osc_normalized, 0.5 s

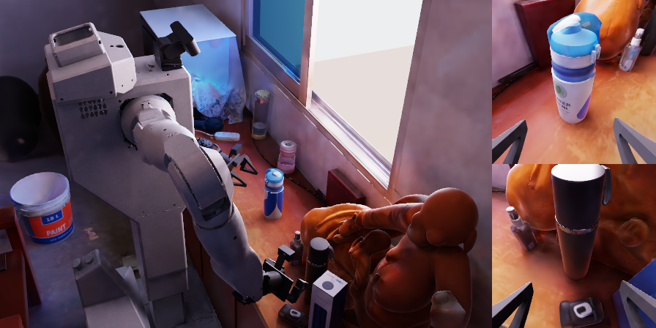R 290 -500 173, 82 33 -47, 38 -93 0, 89. L 377 43 138, 61 -73 -32, -77 -64 0, 89. Camera -228 -1433 1293, 31 77 -56, 93 -37 0

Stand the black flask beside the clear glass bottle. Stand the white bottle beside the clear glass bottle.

[0.153, 0.053, -0.052, -0.009, 0.008, -0.002, -1.00, 0.108, -0.133, -0.051, -0.036, -0.029, -0.016, -1.00]
